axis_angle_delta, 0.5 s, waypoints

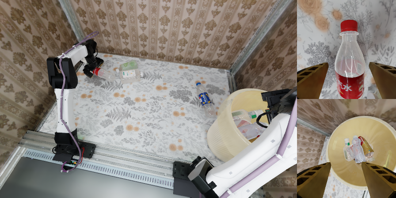R 167 -443 376, 47 -40 -78, -88 -29 -38, 70. L 520 402 36, 21 18 -96, 94 -30 15, 93. Camera -92 -100 751, 53 10 -84, 19 -98 0

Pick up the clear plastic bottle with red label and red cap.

right position: 0.5 1.2 0.0; rotation: 0.51 -0.41 0.76 2.6; gripper: 9.4
left position: 0.2 0.2 -0.7; rotation: -0.34 -0.91 -0.24 1.0; gripper: 9.4
